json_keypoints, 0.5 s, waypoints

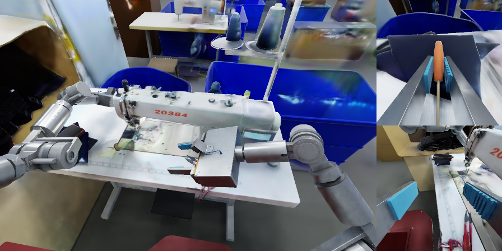R 331 79 171, 12 88 -46, 99 -14 0, 73. L 721 449 36, 79 -17 -59, -18 -98 4, 16. Base. Head 9 46. Camera 56 10 586, 69 10 -71, 15 -99 0
{"right": {"points": [316.1, -26.4, 226.0, 284.8, 85.5, 170.7, 377.0, 72.7, 170.9]}, "left": {"points": [626.3, 469.2, 106.5, 718.1, 431.6, 36.7, 724.5, 466.7, 35.4]}, "base": [0.0, 0.0, 0.000], "head": [0.151, 0.798]}

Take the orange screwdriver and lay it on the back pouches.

{"right": {"points": [316.1, -26.5, 226.0, 284.5, 85.5, 170.8, 377.4, 72.6, 171.1]}, "left": {"points": [630.9, 463.0, 104.9, 725.1, 435.0, 35.3, 728.8, 455.2, 35.1]}, "head": [0.149, 0.797]}
